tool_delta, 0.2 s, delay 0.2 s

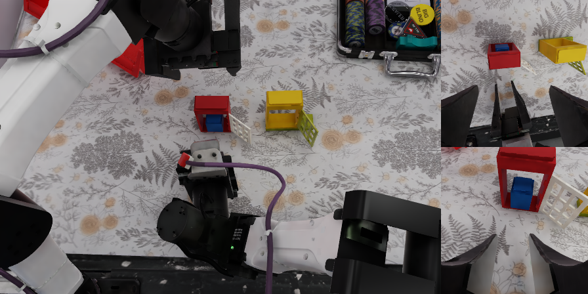R -74 654 246, -9 21 97, 99 -4 10, 38. L -68 495 337, 17 90 40, 98 -16 -7, 90. Camera 705, -8 92 37, 100 8 0

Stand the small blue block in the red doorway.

R532500477498502502501 L500500500500500500501
